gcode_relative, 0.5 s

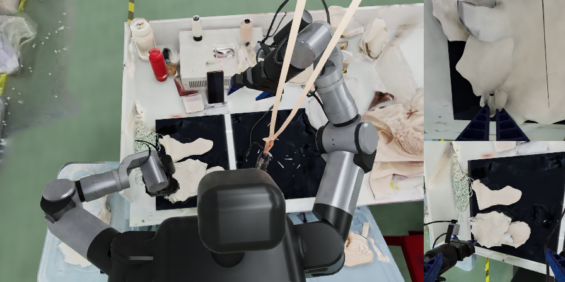R 462 -100 421, 17 47 -86, 3 -88 -48, 103. L 262 199 47, 0 -1 -100, 9 -100 1, 8. Camera -27 24 1214, 40 -2 -92, -8 -100 -2

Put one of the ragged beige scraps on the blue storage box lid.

T2 G91 G1 X0.4 Y0.1 Z20.4 A0.0 B0.0 C0.0 S0.0
